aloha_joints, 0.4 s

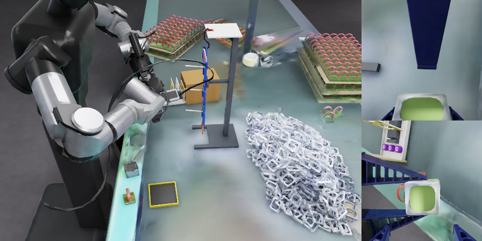R joints -48 -66 54 -122 -92 42 -56, 297 -15 202, 9 74 -66, 31 -65 -69, 57. L joints -26 61 -46 -134 44 46 104, 300 36 159, 31 -66 -69, -95 -18 -26, 44. Camera 384 -1032 962, 1 78 -63, 100 -2 -1
[-0.458, 1.061, -0.810, -2.338, 0.769, 0.797, 1.811, 0.43, -0.846, -1.154, 0.943, -2.122, -1.612, 0.730, -0.969, 0.55]

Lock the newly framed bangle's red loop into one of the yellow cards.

[-0.469, 1.073, -0.827, -2.347, 0.752, 0.789, 1.838, 0.30, -0.848, -1.123, 0.958, -2.104, -1.577, 0.726, -0.954, 0.55]
